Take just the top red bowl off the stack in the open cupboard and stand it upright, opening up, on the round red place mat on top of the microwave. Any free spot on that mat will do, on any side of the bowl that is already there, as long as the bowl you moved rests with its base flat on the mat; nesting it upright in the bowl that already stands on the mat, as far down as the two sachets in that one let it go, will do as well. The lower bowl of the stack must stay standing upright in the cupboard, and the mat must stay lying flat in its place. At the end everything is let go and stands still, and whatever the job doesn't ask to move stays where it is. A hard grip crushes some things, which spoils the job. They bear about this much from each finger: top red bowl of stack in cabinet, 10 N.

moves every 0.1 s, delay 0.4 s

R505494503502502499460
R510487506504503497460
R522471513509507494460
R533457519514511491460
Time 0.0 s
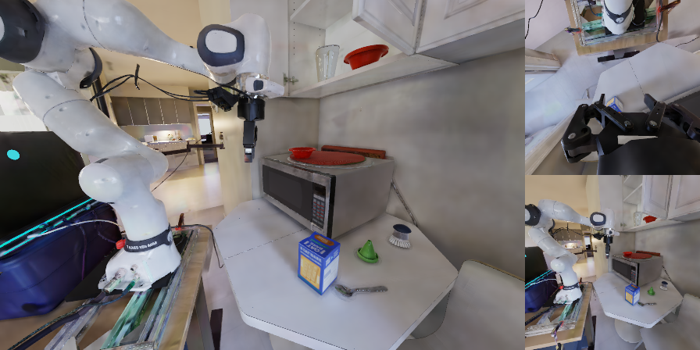C516 R493529369492599493501507600088e380454365

R542446523518515489460
R547440524519516488468
R550439524520517488477
R551438525520517489486
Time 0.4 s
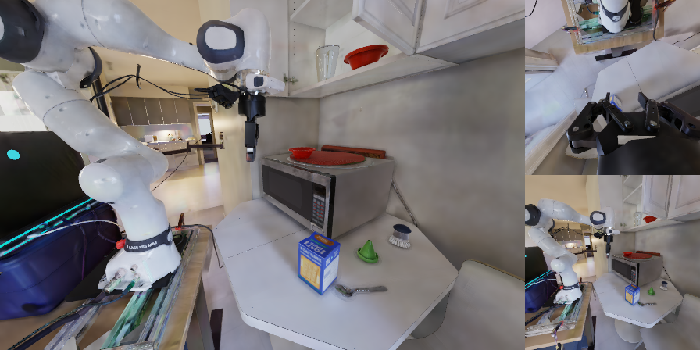C516 R495527371493600496502505600067e380454365

R551439525520516489500
R551439525520516489500
R551438525519516489500
R551438525520517489500
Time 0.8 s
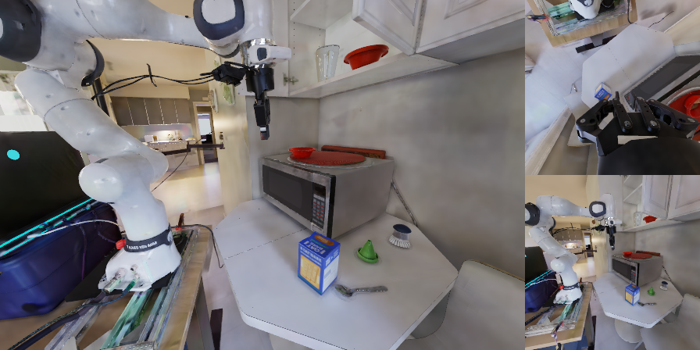C516 R507509379508598516517483597027e383453364

R550437526520517489500
R550437526520516489500
R550437526520516489500
R550437527520516489500
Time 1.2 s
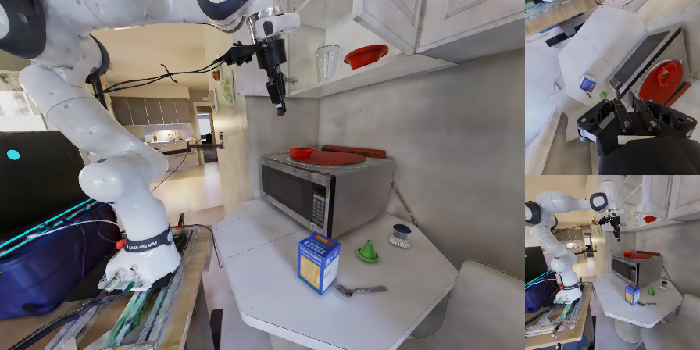C516 R521492386524592532528462588025e387452364

R549437528520516489500
R549437529520515489500
R549437529520515488500
R549436528520515488500
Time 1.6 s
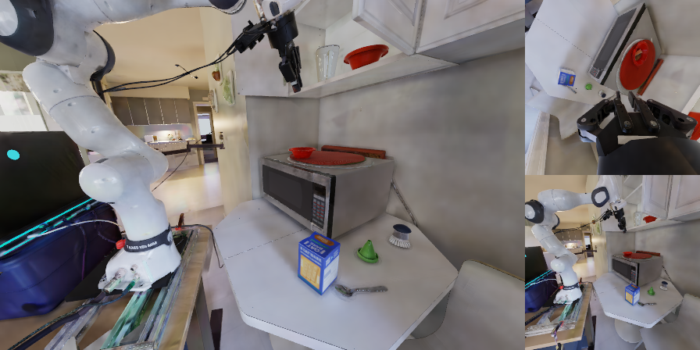C516 R535474393541580544536442573025e391451364

R549436528520516488500
R549436528521515489500
R548437527521515489500
R548438526520514489500
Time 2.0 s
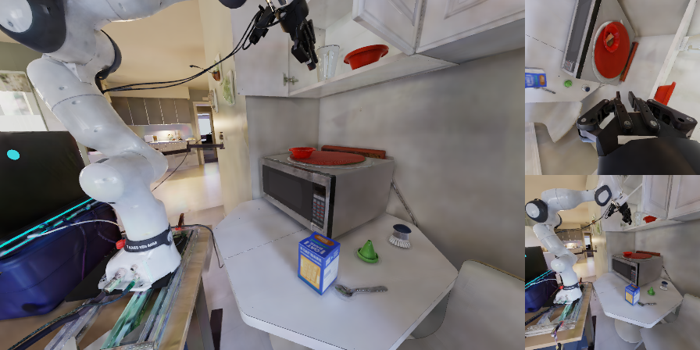C516 R548456400558565550537425554025e396450365

R540449521517512491500
R532459517514509493500
R521473510509505496500
R513483505506503498500
